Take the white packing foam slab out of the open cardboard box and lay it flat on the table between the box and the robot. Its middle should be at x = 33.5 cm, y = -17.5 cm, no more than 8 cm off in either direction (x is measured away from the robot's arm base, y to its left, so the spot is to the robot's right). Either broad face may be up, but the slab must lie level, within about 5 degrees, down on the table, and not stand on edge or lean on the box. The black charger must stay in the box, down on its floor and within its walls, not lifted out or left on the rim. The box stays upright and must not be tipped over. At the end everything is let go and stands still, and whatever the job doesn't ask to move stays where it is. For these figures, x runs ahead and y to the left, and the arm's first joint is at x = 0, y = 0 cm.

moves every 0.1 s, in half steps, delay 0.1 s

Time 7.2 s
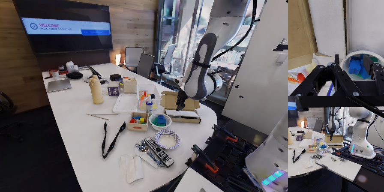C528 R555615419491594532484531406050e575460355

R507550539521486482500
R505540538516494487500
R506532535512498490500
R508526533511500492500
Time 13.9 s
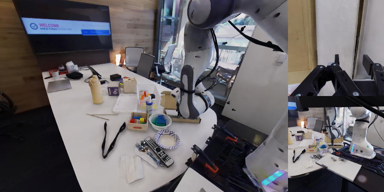C528 R560633427504590543495543410050e554482361

R496520531
R497520529
R496518525
R498514521
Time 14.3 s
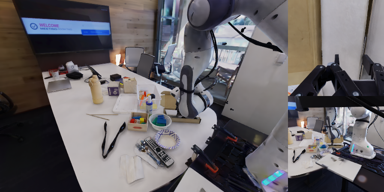C528 R560633431503589545494545411050e555483362

R497502519
R499492518
R500480522
R501466528
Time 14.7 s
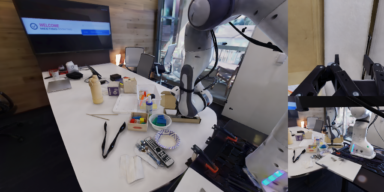C528 R560632433502589545494545411050e556483362

R503462536
R503462540
R505474540
R506486535
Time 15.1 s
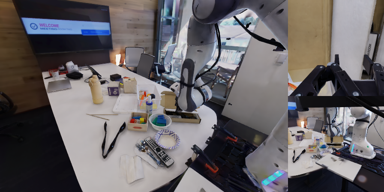C528 R560626437502589545494545411050e558478361

R506496533
R505502528
R505508528
R503512528
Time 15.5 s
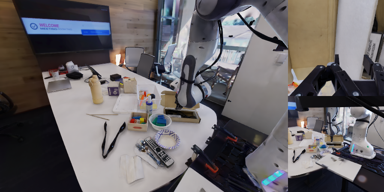C528 R560624440502589545494545411050e561476362

R503514530
R503514528
R502516522
R501518516
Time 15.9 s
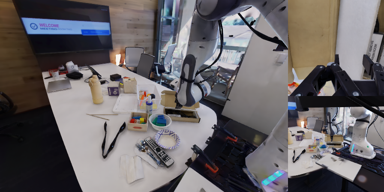C528 R560623442502589545494545411050e561476362

R500518512
R499520508
R499520506
R499518506
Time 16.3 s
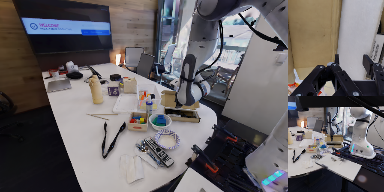C528 R561624444502589545494545411050e562477363

R499516504
R498510502
R498506500
hold
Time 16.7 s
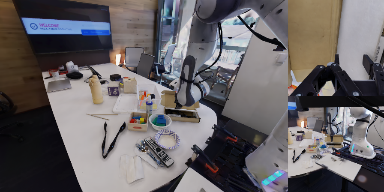C528 R561626444502590544496544410050e562478364

hold
R500496498
R500496498
R500496498
R500496498
R500496498
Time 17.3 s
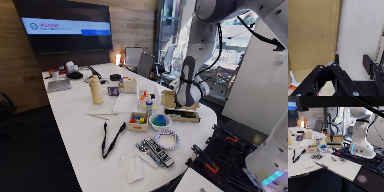C528 R561626444502590544496544410050e562479364

R500496498
R500496498
R501484494500502500500
R500472490
R500468476500504500500
R501468461
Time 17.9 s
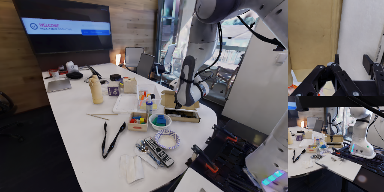C528 R560625445502590544495544410050e562478364

R504472455498506498500
R506478452499506496500
R507484458499506496500
R509488462501506496500
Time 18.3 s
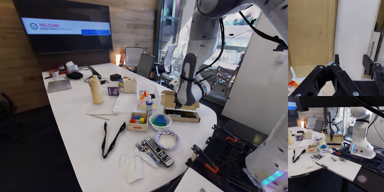C528 R559623440502590543493543410050e561475361

R508488468502506498500
R511488470502506498500
R509486474502506500500
R510486478
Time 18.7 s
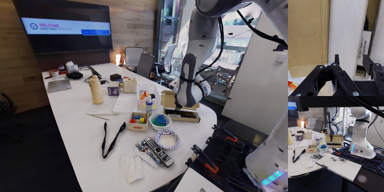C528 R559624436503591542492542410050e559475359

R509484484
R510484488
R509484492
R507484493506502499500
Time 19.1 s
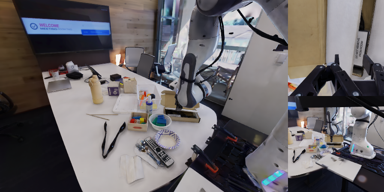C528 R559624435504591541491542409050e559474359

R507484495506502499500
R507484495506502499500
R505486495
R505490495
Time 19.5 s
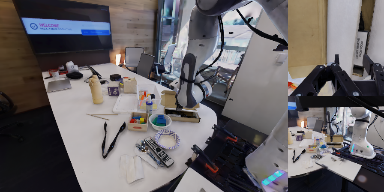C528 R559623434504590543490543410050e558474358

R504494497
R504498501
hold
hold
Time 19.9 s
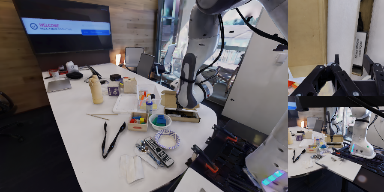C528 R560622433504590544490544411050e557473357

hold
hold
hold
hold
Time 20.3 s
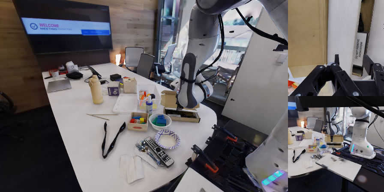C528 R560622434505590544491544411050e557473357

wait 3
R500520512
R500538522500502500500
R501556530
R501572536
R499576537
R497574537
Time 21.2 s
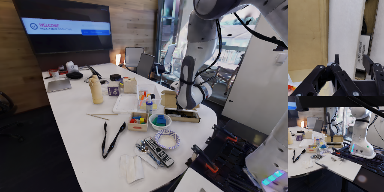C528 R561626436505590543490544411050e557477360

R494558536
R492544534
R491524530
R493508526
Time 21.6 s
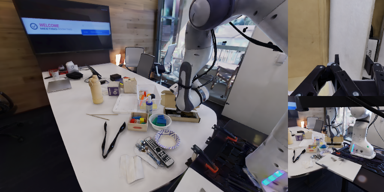C528 R562631441506590544490544411050e557483363

R492494524
R494486523
R496478523
R498472525
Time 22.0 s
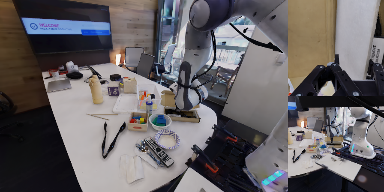C528 R562630445505589546489546412050e558483364

R500472524494498499500
R500474524494498499500
R501484514493498497500
R501494506493498497500
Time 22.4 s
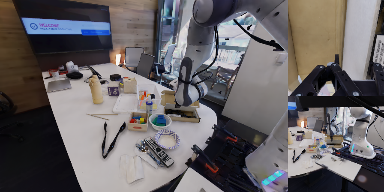C528 R562625449504589546489546412050e560480364

R500502498493498497500
R499506496493498497500
R499506496493498497500
R499506496493498497500
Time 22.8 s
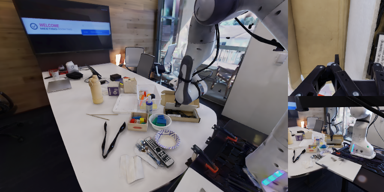C528 R562624449505589546490546412050e561479364

R500504498
hold
hold
hold
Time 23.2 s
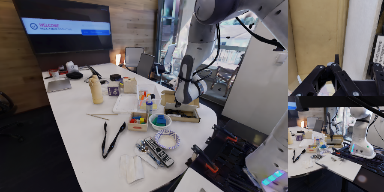C528 R562625449505590543492544410050e562479364

hold
hold
R500500500500504502483
R500500500500504500483
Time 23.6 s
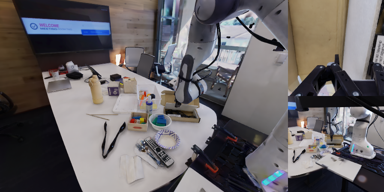C528 R562625449505590543491543410049e562479364

R500500498500504500471
R498500498500506500481
R498500498502506500468
R498500498502506500474
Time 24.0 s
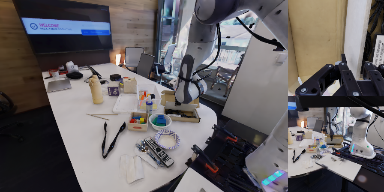C528 R562625449505590543488543411021e562479364

R498500498502504500485
R500502498500504500495
R502502498500502500495
R502502498500502500495
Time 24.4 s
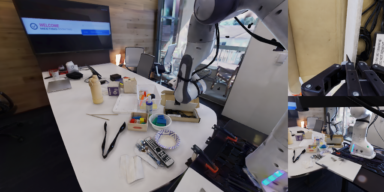C528 R561625449506590543487543411005e561479363

R502500498
hold
R501494496
R501490496
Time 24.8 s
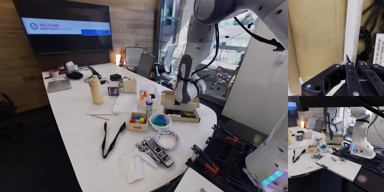C528 R561625449507590543486543411005e560479363

R501482492
R500476490
R499466486
R501458482
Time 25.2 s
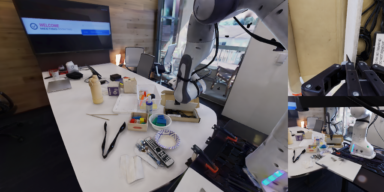C528 R561624449507590543487544411005e560478362

R501464484
R501472484
R501482486
R502488487
